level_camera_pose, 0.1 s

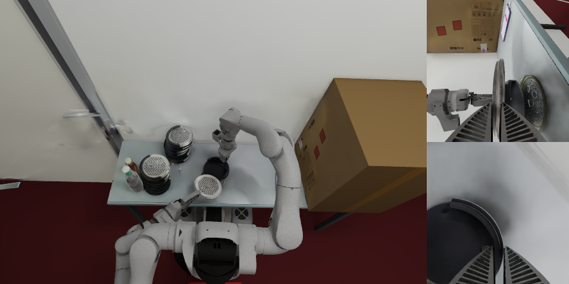R 99 1230 642, 0 100 0, 71 0 70, 12. L -48 1169 417, 73 18 65, -14 98 -12, 10. Camera 1295, 2 85 53, 100 -3 0
R525808411500600500571500570012 L488792354573518565486598488010

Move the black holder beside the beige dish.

R528807412500600501571500570000 L488792354573518565486598488000
